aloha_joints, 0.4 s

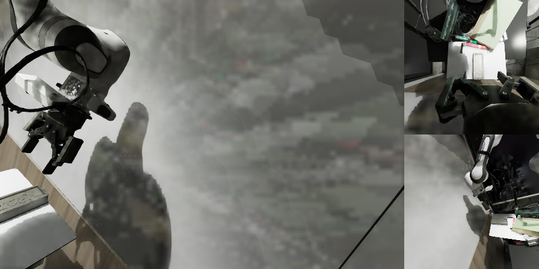R joints 19 -3 -17 -144 -1 126 2, 384 20 189, -27 0 -96, -1 100 1, 89. Camera 100 -428 509, 92 36 -19, 40 -80 44
[0.334, -0.045, -0.293, -2.511, -0.009, 2.191, 0.037, 1.00]

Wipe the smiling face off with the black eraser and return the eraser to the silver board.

done
